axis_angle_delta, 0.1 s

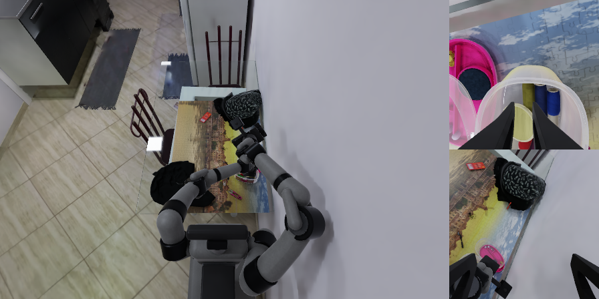R 454 -112 484, 80 0 -60, 37 -79 49, 89. L 457 -175 47, 1 -24 -97, -98 19 -6, 17. Camera -142 -22 1352, 51 1 -86, 2 -100 0

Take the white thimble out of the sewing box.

right position: 0.0 0.0 0.0; rotation: 0.58 0.71 -0.40 0.2
left position: -0.1 -0.2 -0.4; rotation: -0.79 -0.33 -0.53 0.5; gripper: 1.7
